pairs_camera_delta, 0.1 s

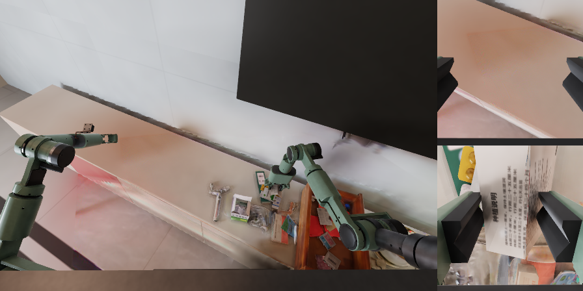R 278 207 1021, 5 54 84, 99 10 -12, 40. L -450 -31 825, 1 -9 100, 100 -1 -1, 75. Base. Camera 1000, 1 -66 -75

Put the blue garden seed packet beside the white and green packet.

R: position x=-2 y=+0 z=+1 grip=-11 | L: position x=+0 y=+0 z=+0 rotation rx=+0.0 ry=-0.1 rz=+0.0 | base forward=+0 left=+0 turn_left=+0.0
